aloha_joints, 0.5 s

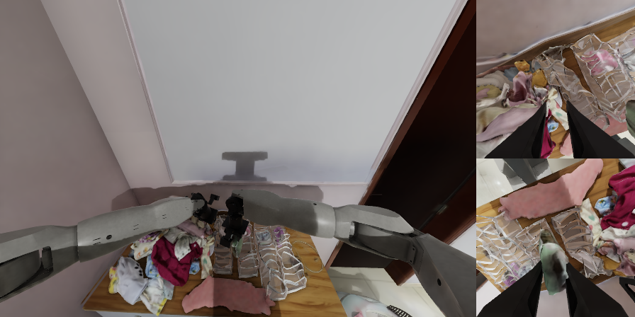R joints -70 -20 88 89 14 0 85, 525 89 201, -9 4 -100, 37 93 0, 33. L joints 73 55 -94 -97 104 46 -27, 634 218 187, 34 -17 -92, -42 -91 2, 32. Torso joints -73. Base. Camera 147 65 800, 89 1 -45, 1 -100 -1
[1.279, 0.968, -1.646, -1.697, 1.820, 0.808, -0.468, 0.36, -1.220, -0.357, 1.531, 1.551, 0.243, -0.008, 1.478, 0.36, -0.073, 0.000, 0.000, 0.000]

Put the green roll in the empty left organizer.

[1.320, 1.084, -1.668, -1.700, 1.585, 0.818, -0.200, 0.36, -1.284, -0.240, 1.595, 1.423, 0.200, 0.234, 1.462, 0.30, -0.073, 0.000, 0.000, 0.001]
